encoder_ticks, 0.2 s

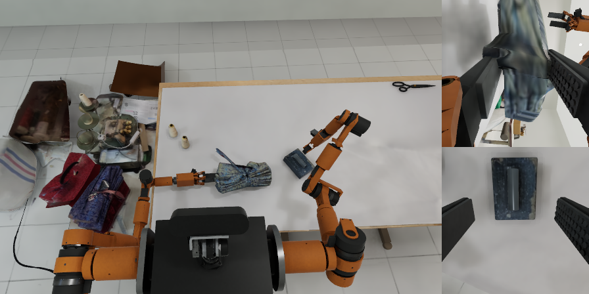R joints 146 -78 -64 -80 -11 130 -64, 516 -477 216, 12 7 -99, 52 -85 0, 71. L joints -93 -108 90 -83 -67 83 3, 421 -19 120, 9 -99 -10, 1 -10 99, 41. Camera -82 -19 1359, 48 -2 -88, -4 -100 1
3708,1158,1317,1135,1923,3532,1324,71,985,824,3070,1106,1284,2987,2078,41

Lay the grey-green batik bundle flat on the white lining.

3708,1158,1317,1135,1923,3532,1324,73,985,849,3098,1131,1258,2957,2094,0
